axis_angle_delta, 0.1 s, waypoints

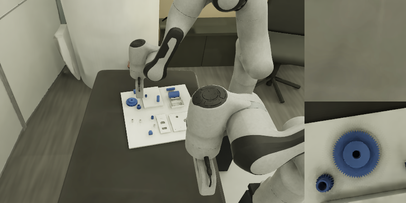R 492 -325 97, 0 -2 -100, -1 -100 2, 49. L 318 245 304, -6 3 -100, -1 -100 -3, 77. Camera 469 584 919, -3 -71 -71, -100 4 0

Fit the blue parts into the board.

right position: 0.8 -0.2 -1.6; rotation: 0.95 -0.30 0.01 1.0; gripper: 4.9
